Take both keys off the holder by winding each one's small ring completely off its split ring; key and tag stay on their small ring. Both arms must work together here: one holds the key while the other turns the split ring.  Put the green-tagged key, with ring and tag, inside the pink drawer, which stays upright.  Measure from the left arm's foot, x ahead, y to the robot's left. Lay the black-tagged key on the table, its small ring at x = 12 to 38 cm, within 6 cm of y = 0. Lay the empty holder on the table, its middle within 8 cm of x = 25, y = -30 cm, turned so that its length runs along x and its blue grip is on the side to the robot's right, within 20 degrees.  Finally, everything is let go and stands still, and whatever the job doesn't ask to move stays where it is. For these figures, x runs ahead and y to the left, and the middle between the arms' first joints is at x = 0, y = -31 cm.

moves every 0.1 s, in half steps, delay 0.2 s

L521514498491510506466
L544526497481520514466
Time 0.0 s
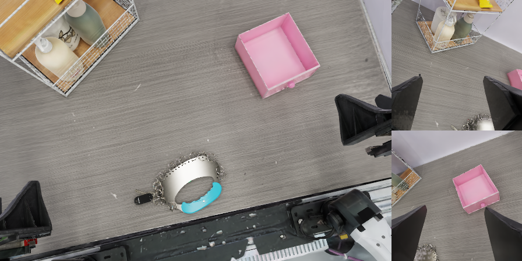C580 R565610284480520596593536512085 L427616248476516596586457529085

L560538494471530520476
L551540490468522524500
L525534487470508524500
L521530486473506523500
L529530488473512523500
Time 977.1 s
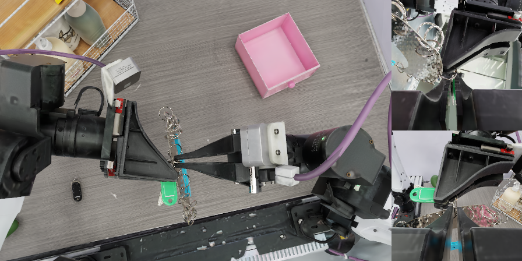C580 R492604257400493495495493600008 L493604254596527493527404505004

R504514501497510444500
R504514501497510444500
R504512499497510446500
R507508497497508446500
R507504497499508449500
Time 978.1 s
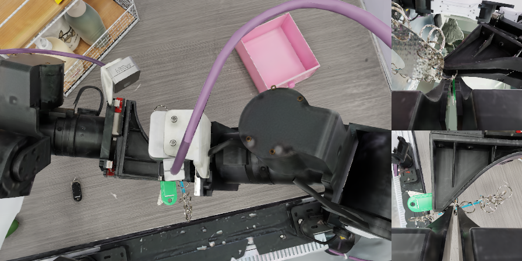C580 R491605257416554503505501600008 L493604254596526493527404505004

R503494496498506471500
R503492496500504482500
R501492496500502492500
R499492496
R499488496
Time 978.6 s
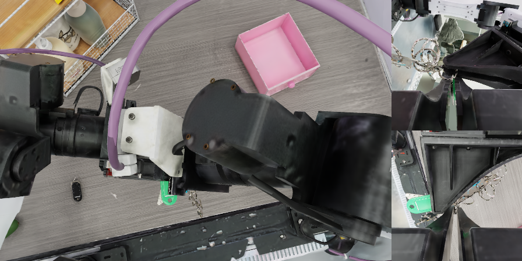C580 R492605257430571505508501600008 L493604254596526493527404505004

R497486493
R497484493
R497484495
R497488495
R498494498
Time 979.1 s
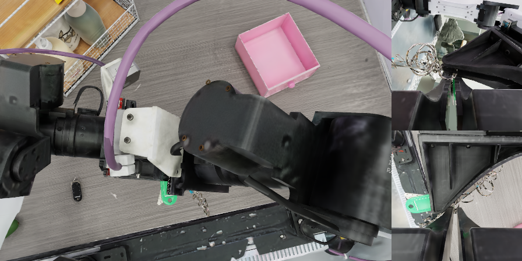C580 R492605257430572505508501600008 L493604254596526493527404505004

hold
hold
hold
hold
hold
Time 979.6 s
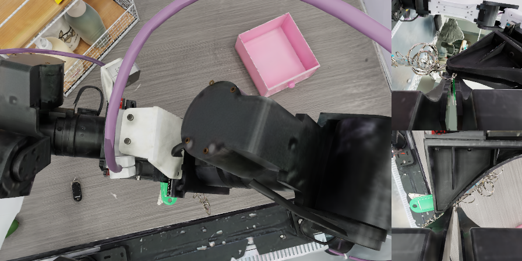C580 R492604257429571505509501600008 L493604254596526493527404505004

hold
hold
hold
hold
hold
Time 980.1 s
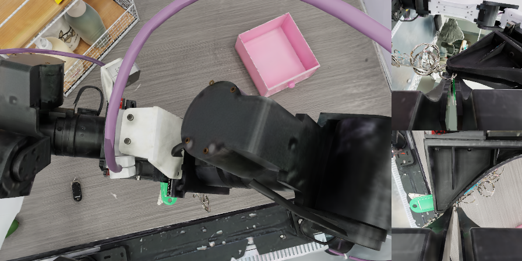C580 R492604257429571505509501600008 L493604254596526493527404505004

hold
hold
hold
hold
hold
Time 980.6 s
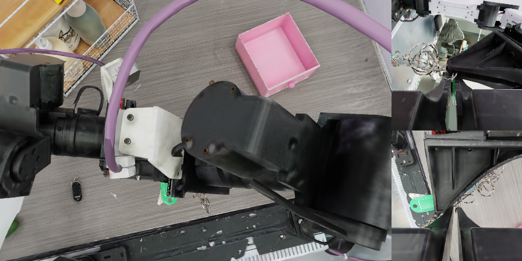C580 R492604257429571505509501600008 L493604254596526493527404505004

hold
hold
hold
hold
hold
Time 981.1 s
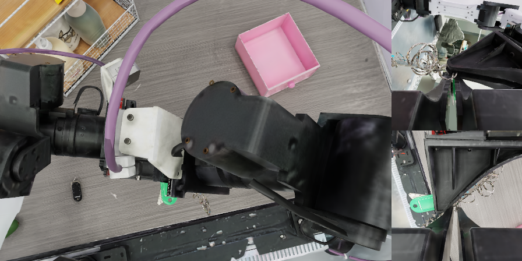C580 R492604257429571505509501600008 L493604254596526493527404505004

hold
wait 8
R500500502502500500492
R500500502502500500492
hold
hold
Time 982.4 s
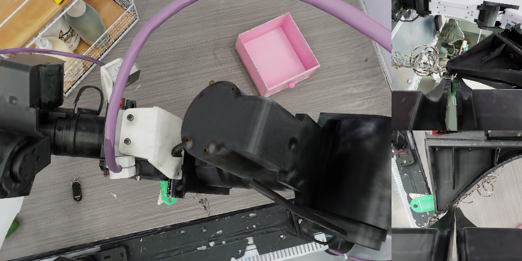C580 R492604257429571505508501600003 L493604254596526493527404505004

hold
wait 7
R500500502500500502514
R502500500499500504507
R502500500501500504505
R502496498500500508500
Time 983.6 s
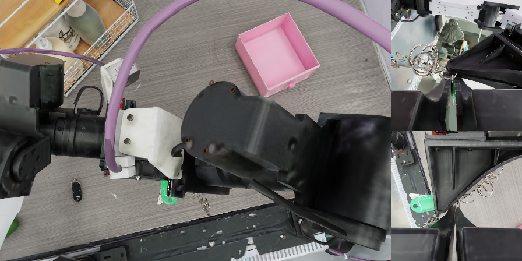C580 R492604257429571505509501600003 L493604254596527493527404505004

R504490499500500508500
R504490499500500510500
R504492499499498506500
hold
hold
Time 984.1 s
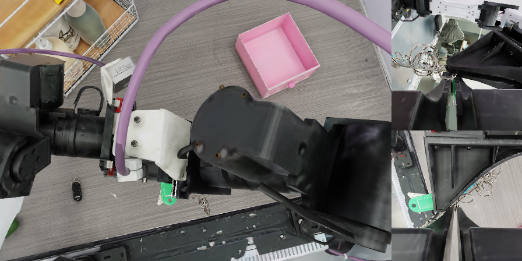C580 R492604257427568507509500600007 L493604254596527493527404505004

hold
hold
hold
hold
hold
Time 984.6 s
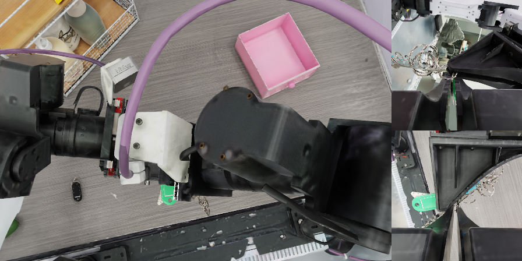C580 R492604256426567505507501600007 L493604254596527493527404505004

hold
hold
R502502500500502500493
R504502503500502500493
R504502503
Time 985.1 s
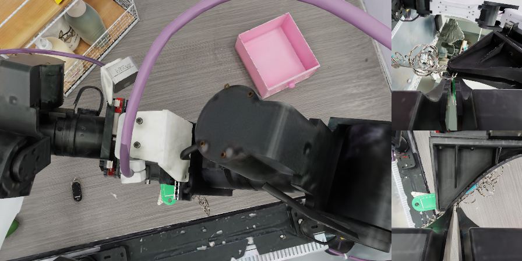C580 R492604256426567505507501600007 L493604254596527493527404505004

R504502503
R502502502
hold
hold
hold
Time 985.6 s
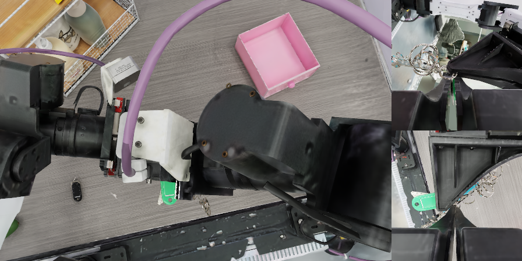C580 R492604256426567505507501600002 L493604254596527493527404504004

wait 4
L500500500507498508497
L502502500513496517497
L502504500521492527497
L502508500527490536497
R498506500 L498512500530488541497
R498506500 L496514499533486546497
R496504499 L494514499533486546497
R494502499 L492514500535486546497
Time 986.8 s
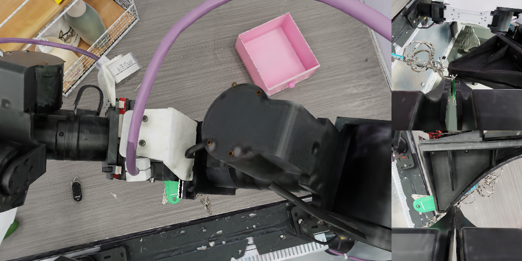C580 R493603257426567506508501600002 L494604255592539499539408496004

R492502498 L492514500532488542497
R492500500 L490512500531488539497
R491498502 L490510500520490529497
R491498504 L487508501514492519497
R491498504 L489508502508496512497
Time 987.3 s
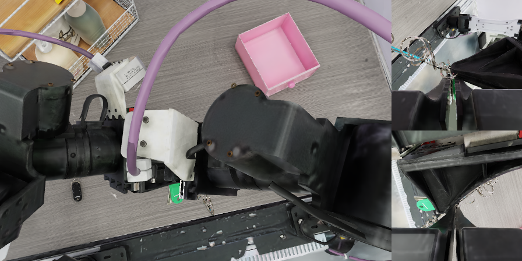C580 R494604256427568505508501600002 L495605255579560514561423482004

R493496505 L490504500507496508497
R495492503 L492502498507498506497
R496492501 L494500499505498505497
R498492502 L494500499505500505497
R500494502
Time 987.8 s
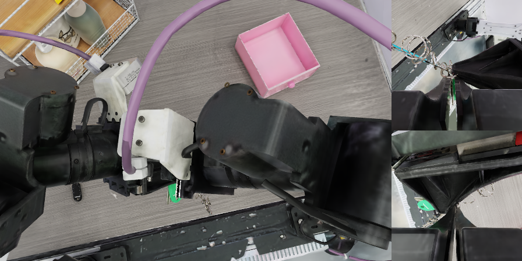C580 R493605257427568505508502600002 L494606255575563518566427482004

R500494502
R500494500
R502496500
R502496500
R502496500
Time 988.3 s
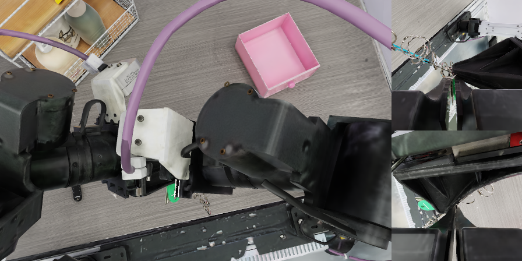C580 R492605257426567505508502600002 L493606255574564519567428480004

R502496500
R504496501
R504496501
R502496500
R502498500
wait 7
L500502498491502492497
L500500498485504483497
L500500498477508473497
L503498495469512463497
L505496495464514458497
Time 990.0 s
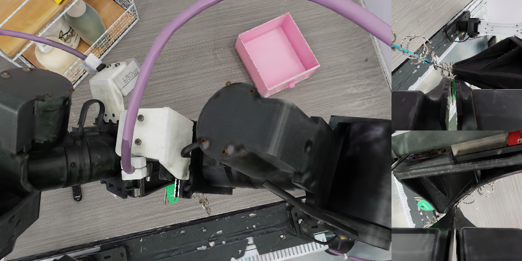C580 R492604257426567505508501600002 L493605255576563518565427480004

L505496495460514455497
R504502499 L505496497461514453497
R504502499 L502496498461514453497
L502496498462512455497
L502494500464512460497
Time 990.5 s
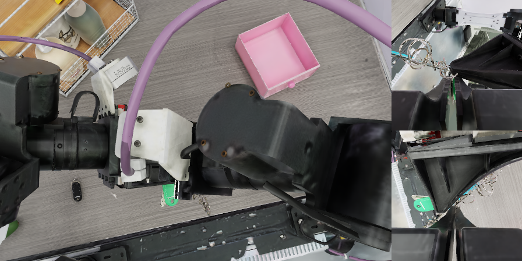C580 R492604256426567505507501600002 L493605254589546504546412490004

L502496502472508469497
L499496504478506479497
L499496504485504485497
L497496504486504487497
L498496502488502487497
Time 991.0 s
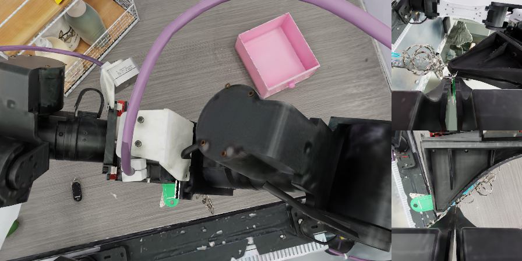C580 R492604256426567505508501600002 L493604254594533495533405500004

L498496502488502487497
L498496502490502490497
L498496502495502495497
L500496502
L500498502
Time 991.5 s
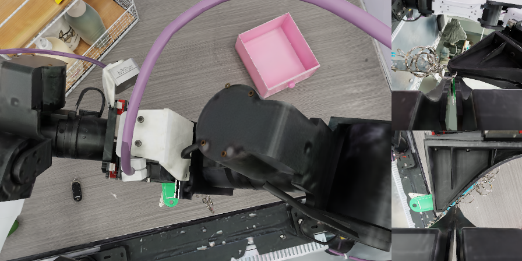C580 R492604257426567505508501600002 L493604254596528493528404504004

hold
hold
hold
hold
hold
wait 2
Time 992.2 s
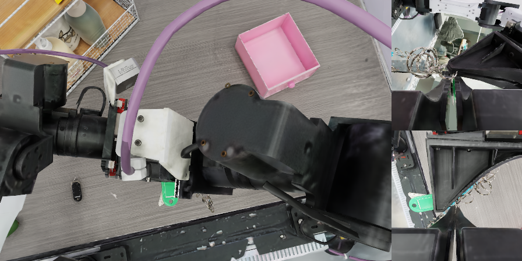C580 R492604257426567506508501600002 L493604254596527491527404506004

hold
L501500504
L503500507
L502500509
L502500509
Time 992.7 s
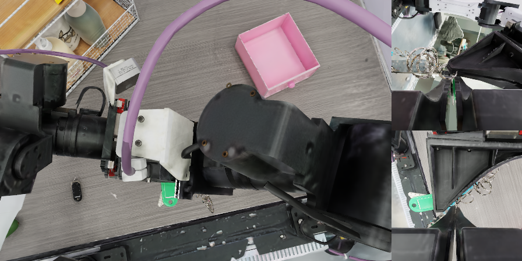C580 R492604257426567505508501600002 L493604254596527491527404506004

L502502509
L503502507
L503502507
R500504498 L503502507
R500504498 L503502507
L503502507
L501502506
L501502504
R500504498 L501502504
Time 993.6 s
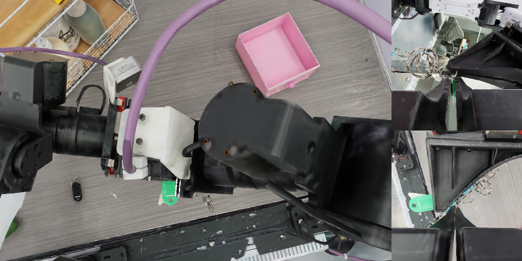C580 R492604257426567506509500600002 L493604254596527491527404506004

hold
R500504498
R500504498
R501504496
R501504496
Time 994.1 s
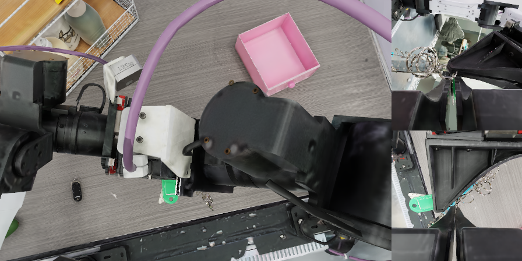C580 R492604258426567507509500600002 L494604255596527492527404505004

R501504496
R501504496
R501504496
R501504496
R501504496
R501504496
R501504496
R501504496
R501502496
R501504496
R501504496 L498502498
R501502496 L499502494
R501502496499498504498 L498502491
R501502496500498508498 L498504491
R501502496501498516498 L498502491
R501498494501498523498 L498500489
R499496494502498527498 L499496487
